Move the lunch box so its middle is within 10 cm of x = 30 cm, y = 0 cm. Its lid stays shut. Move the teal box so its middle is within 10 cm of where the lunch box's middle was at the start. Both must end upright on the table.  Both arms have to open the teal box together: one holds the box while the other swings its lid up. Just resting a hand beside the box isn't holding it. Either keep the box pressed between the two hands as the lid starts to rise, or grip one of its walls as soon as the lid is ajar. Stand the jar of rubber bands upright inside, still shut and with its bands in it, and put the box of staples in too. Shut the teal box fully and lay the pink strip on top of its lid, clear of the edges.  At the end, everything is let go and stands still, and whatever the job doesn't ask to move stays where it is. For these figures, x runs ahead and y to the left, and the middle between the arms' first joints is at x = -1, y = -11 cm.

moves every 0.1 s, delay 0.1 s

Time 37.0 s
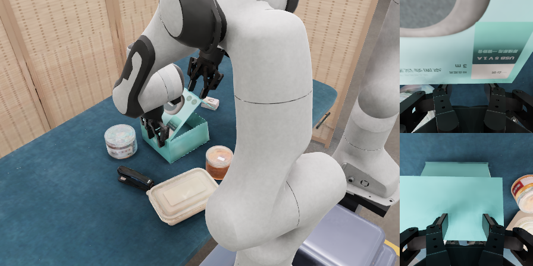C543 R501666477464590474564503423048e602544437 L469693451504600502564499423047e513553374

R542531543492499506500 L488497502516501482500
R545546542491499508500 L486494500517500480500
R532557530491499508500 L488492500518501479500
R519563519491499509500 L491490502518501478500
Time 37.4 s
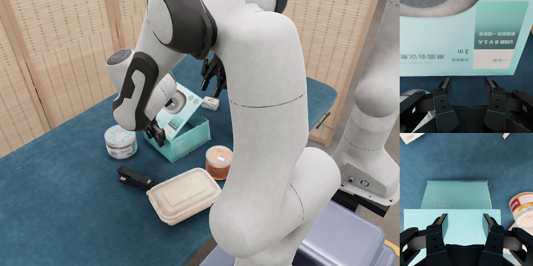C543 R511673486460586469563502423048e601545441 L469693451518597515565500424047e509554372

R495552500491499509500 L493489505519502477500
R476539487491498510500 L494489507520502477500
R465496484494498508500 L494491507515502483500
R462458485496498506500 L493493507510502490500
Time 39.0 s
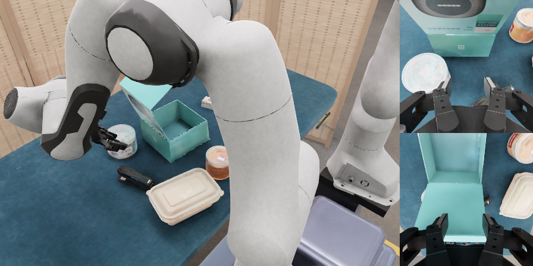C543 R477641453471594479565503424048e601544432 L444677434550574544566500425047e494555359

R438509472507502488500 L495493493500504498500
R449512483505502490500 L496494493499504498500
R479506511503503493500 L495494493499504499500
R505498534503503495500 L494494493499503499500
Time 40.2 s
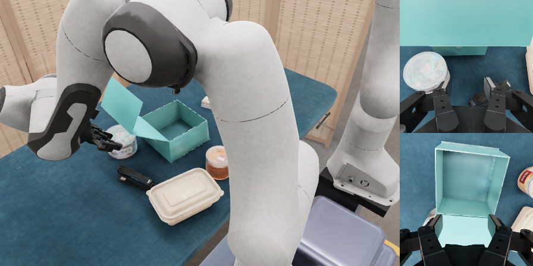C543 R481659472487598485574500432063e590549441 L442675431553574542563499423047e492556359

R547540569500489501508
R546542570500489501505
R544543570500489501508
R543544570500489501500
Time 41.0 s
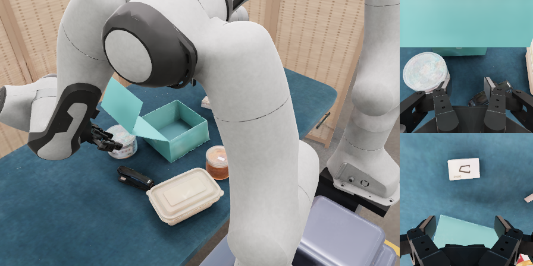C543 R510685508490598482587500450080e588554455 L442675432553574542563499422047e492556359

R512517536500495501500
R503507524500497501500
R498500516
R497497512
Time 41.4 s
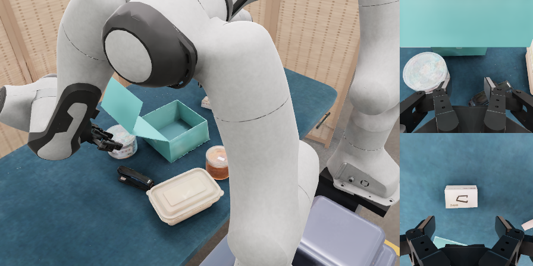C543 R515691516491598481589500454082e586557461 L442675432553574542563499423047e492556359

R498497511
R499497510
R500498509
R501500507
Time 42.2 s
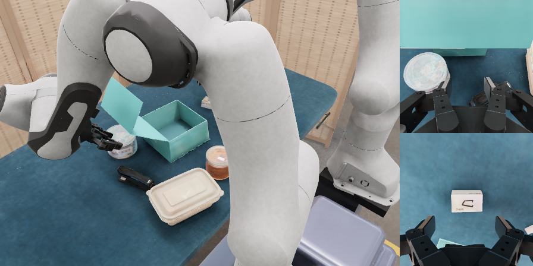C543 R514691519490598482589501454082e586558462 L442675432553574542563499423047e493556359

R500498499
hold
hold
hold
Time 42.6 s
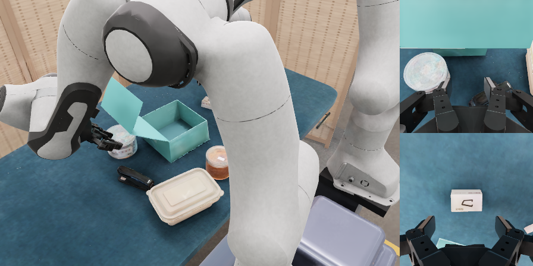C543 R514691519490598481589500455082e585558462 L442675432553574542563499423047e493556359

hold
R501512499500499500500
R501525500500498500500
R500537501
R498545503
R496543504
R494538505
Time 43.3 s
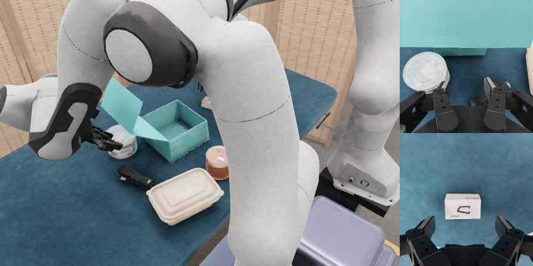C543 R516699518492598480590499456082e583561465 L442675432553574542564499423047e493556359

R493528504
R493520504502500502500
R493513503502500502460
R494509503502500502460
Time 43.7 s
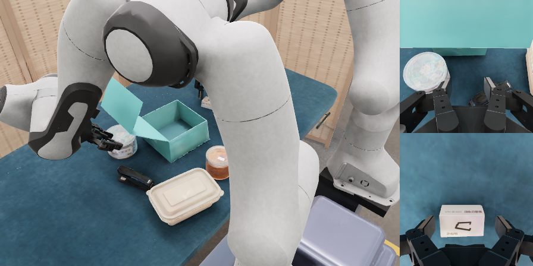C543 R516707518492598479590498456080e580566468 L442675432553574542564499423047e493556359

R494505503502500502460
R494504503502500502460
R495503502502500502460
R495504502502500502460
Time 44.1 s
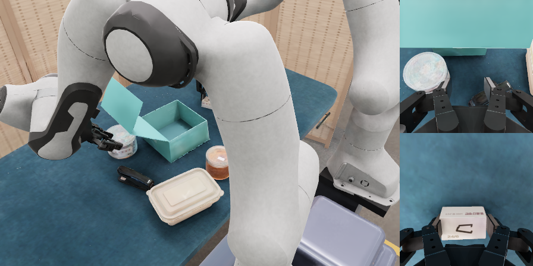C543 R516708518492598480590498456056e579566469 L442675432553574542564499423047e493556359

R495493502502500502460
R496482501502500502460
R496459498
R497438495501501501490
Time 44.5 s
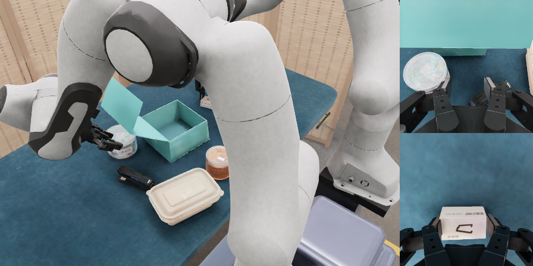C543 R514707519491598481590500457056e580566468 L442675432553574542564499423047e493556359

R495418487500503500490
R495407478500505499490
R488413461500508498490
R483425446501510497490
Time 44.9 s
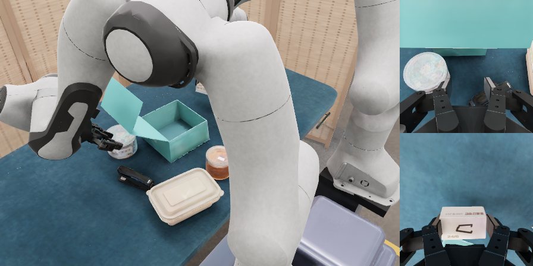C543 R509687518487597481589503455056e585558462 L442675432553574542564499423047e493556359

R477449430501515496490
R473469421500518496490
R472488418500521496490
R470498420501524497490
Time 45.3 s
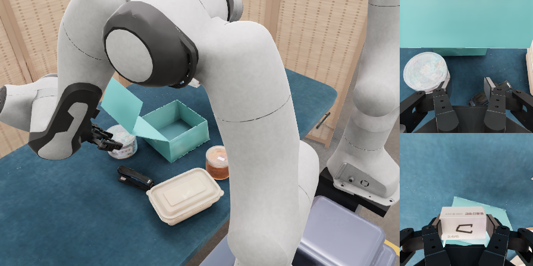C543 R497671500485597482582502443056e589551450 L442675432553574542564499423047e493556359

R471507427502522497490
R472512431502519498490
R479515447502514498490
R484518461502511499490
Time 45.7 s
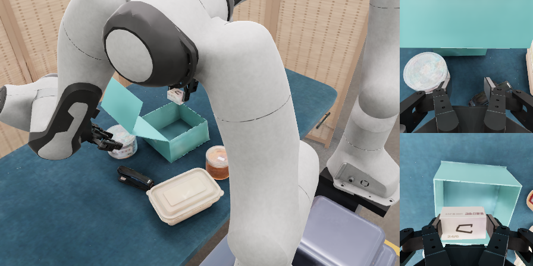C543 R485672477484597484570500429056e586551444 L442675432553574542564499423047e493556359

R494515481503508499490
R500511495503505499490
R504506501503503498490
R506502503503502498490
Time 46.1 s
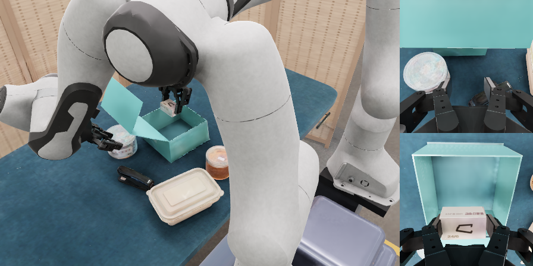C543 R480676469483597484566500424056e583552443 L442675432553574542564499423047e493556359

R505500503503502499490
R505500503503502499490
R505500502
R505500501
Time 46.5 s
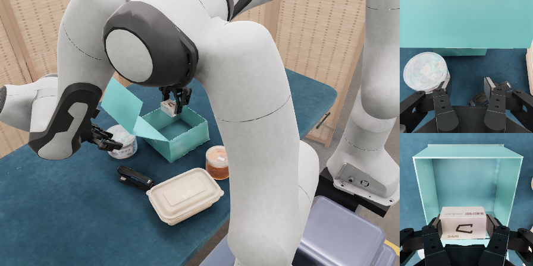C543 R481677470483598486565500424056e583552443 L442675432553574542564499423047e493556359

R504499500
R503498499
R502497499
R502497499
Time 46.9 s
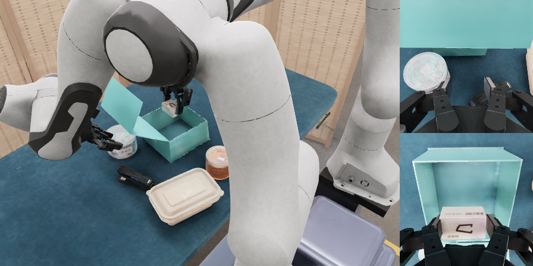C543 R481677470484598487564501423056e583552443 L442675432553574542564499423047e493556359

R501498499
hold
hold
hold
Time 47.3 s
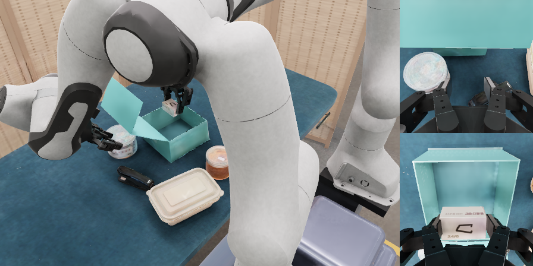C543 R482676470484598488564501423056e584552442 L442675432553574542564499423047e493556359

hold
R494517495500499500490
R488534490500498500490
R484550488
R482562487
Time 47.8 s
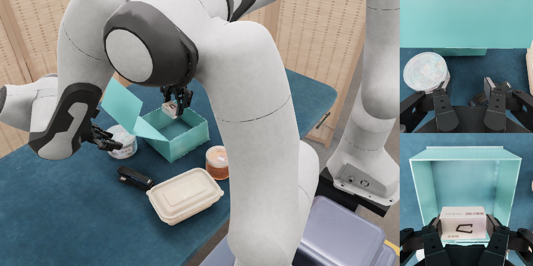C543 R481679469483598488565502424056e582553443 L442675432553574542564499423047e493556359

R481563489
R480559491
R477549492
R474541492
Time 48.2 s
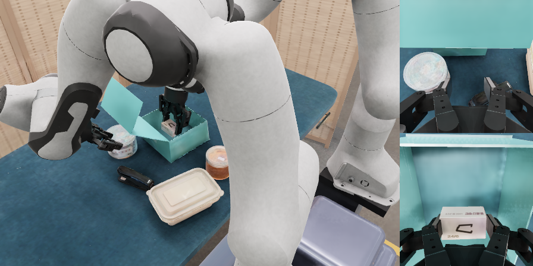C543 R480696465485598489566502425056e573559445 L442675432553574542564499423047e493556359

R474532492
R475526492
R478521494
R482518497
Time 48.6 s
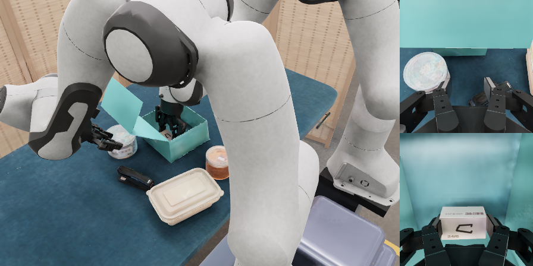C543 R476704462485598488566501425056e567564446 L442675432553574542564499423047e493556359

R485515499
R487513501
R488510501498500500516
R489508501498500500516
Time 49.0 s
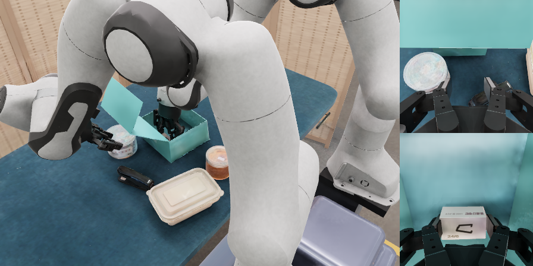C543 R474706461484598488566501425056e565566447 L442675432553574542564499423047e493556359

R491505501498500500516
R493503501498500500511
R498493501
R503483501
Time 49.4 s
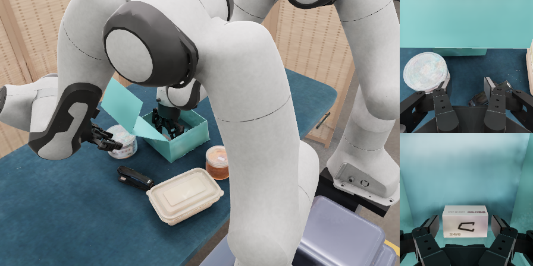C543 R474706462484598488566501425072e565566447 L442675432553574542564499423047e493556359

R506468504
R510455506
R515445507
R518439508
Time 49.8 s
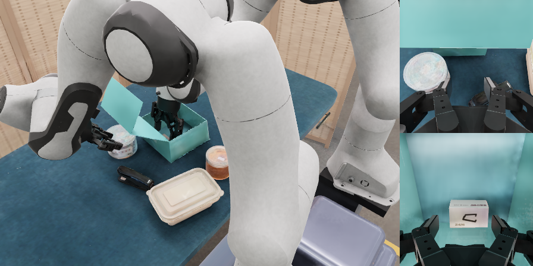C543 R474699463483598488565502424072e569563446 L442675432553574542564499423047e493556359

R520434502
R521431495
R533444475501500496500
R545458457503500493500
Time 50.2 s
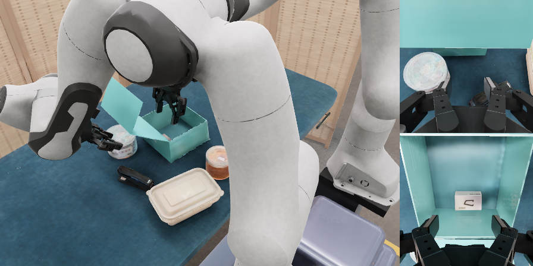C543 R477680464483598488565502424072e580554441 L442675432553574542564499423047e493556359

R556478442506500491509
R563492433506499490509
R564508434507500489510
R563519438507500489500
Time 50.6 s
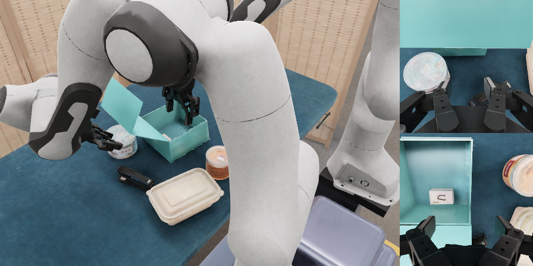C543 R489673448490599493566502425082e592547433 L442675432553574542564499423047e493556359

R555534449506500491500
R546544457504500494500
R532546471503500497500
R521544481
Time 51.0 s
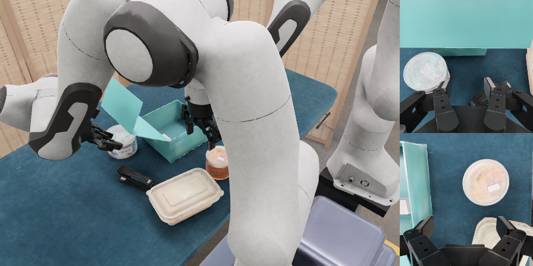C543 R505681432498600499566501425085e596545428 L442675432553574542564499423047e493556359

R509531490
R501520495
R497511497
R495506498
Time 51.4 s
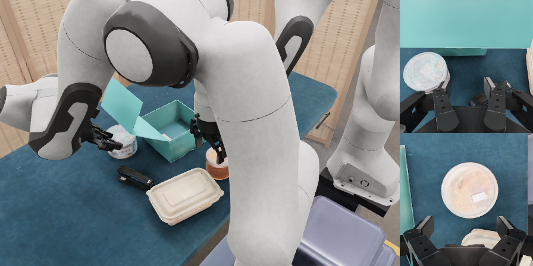C543 R510690428499600501566501425085e593546428 L442675432553574542564499423047e493556359

R495504498
R496504498
R496504498
R496504499
R496503500
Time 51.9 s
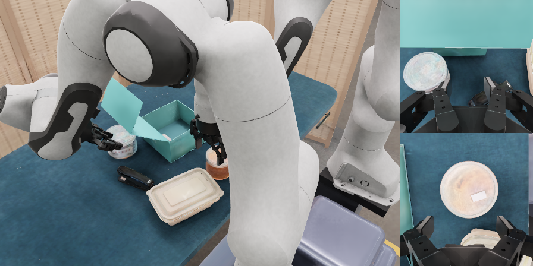C543 R510690428499600501566501425085e592546428 L442675432553574542564499423047e493556359

R496501501
R497500501
hold
hold
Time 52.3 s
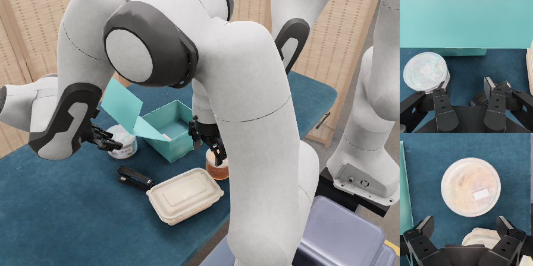C543 R508691428499600500566501425085e591547429 L442675432553574542564499423047e493556359

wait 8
R504508498
R506517496
R506524496
R504529496
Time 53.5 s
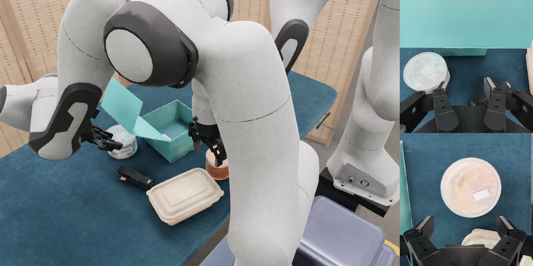C543 R509692428500600501566501425085e590547429 L442675432553574542564499423047e493556359

R503525498
R503519500
R505512505
R507506509
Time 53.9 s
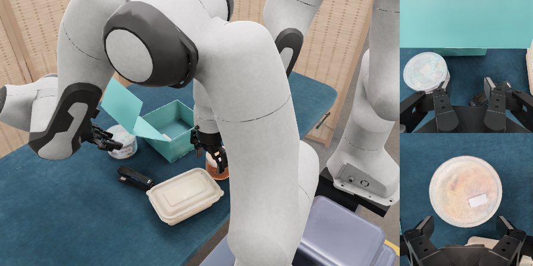C543 R510699427501600500566500425085e585549430 L442675432553574542564499423047e493556359

R510503511
R513502513
R514501514
R515499514
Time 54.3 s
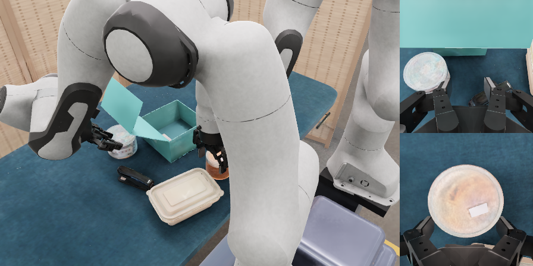C543 R512700429501600500565499424085e585549431 L442675432553574542564499423047e493556359

R512497512500499501460
R510496509500499502460
R507495507500499502460
R506496505500499502460
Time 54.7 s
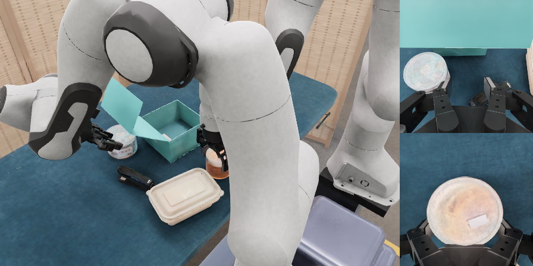C543 R515701431501600500565499424079e585549432 L442675432553574542564499423047e493556359

R504485504500499502460
R503474504500499502460
R501453506
R501435507
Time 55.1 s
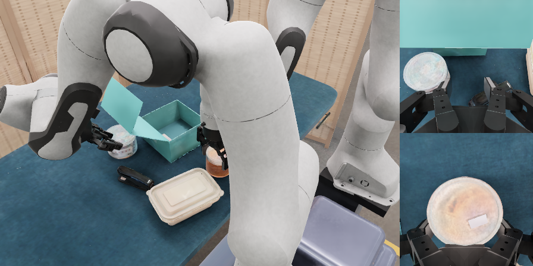C543 R514699432501600500565500424079e588548431 L442675432553574542564499423047e493556359

R494421515
R486415521
R472428535
R461446547
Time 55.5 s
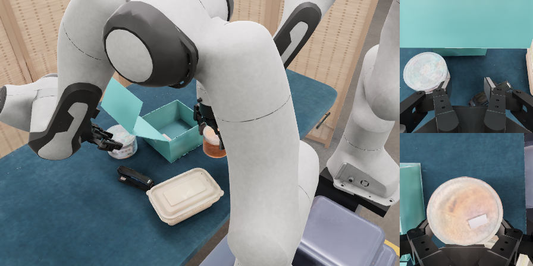C543 R511679437500600502565501424079e601543428 L442675432553574542564499423047e493556359

R452469557
R445486562497499499490
R442499562497499498490
R440506560498498498490
